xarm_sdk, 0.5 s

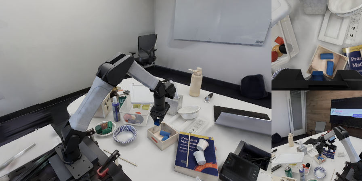R 452 -75 125, 34 16 -93, 19 -98 -10, 25. Camera -105 -469 663, 63 63 -44, 69 -72 -4
arm.set_servo_cartesian([452.3, -74.5, 125.4, -174.1, -21.2, 9.0])
arm.set_gripper_position(291)

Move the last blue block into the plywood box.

arm.set_servo_cartesian([457.2, -81.7, 107.2, -173.1, -21.4, 8.9])
arm.set_gripper_position(164)
